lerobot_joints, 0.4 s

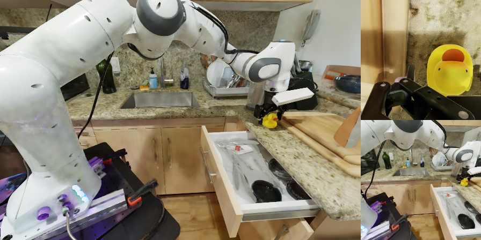R joints -1 58 -33 -68 35 129 -92, 750 -308 20, 19 -8 -98, -78 59 -19, 87. Camera 26 -439 346, 62 63 -46, 71 -70 0
{"j1.pos": -1.4, "j2.pos": 58.2, "j3.pos": -32.5, "j4.pos": -67.7, "j5.pos": 34.9, "j6.pos": 129.0, "j7.pos": -92.0, "grip.pos": 99}

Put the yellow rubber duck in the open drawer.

{"j1.pos": -1.0, "j2.pos": 57.7, "j3.pos": -32.7, "j4.pos": -68.5, "j5.pos": 34.9, "j6.pos": 129.1, "j7.pos": -92.1, "grip.pos": 54}
